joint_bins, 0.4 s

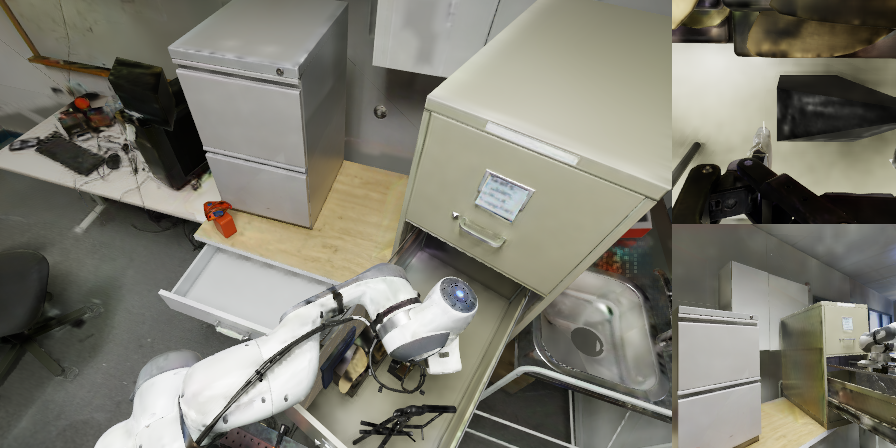R joints -42 8 -2 -95 2 100 61, 439 -406 238, 0 5 -100, 96 -26 -1, 82. Camera 96 -345 1110, 58 25 -77, 40 -92 0

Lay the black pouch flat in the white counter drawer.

128 128 128 120 128 136 128 253
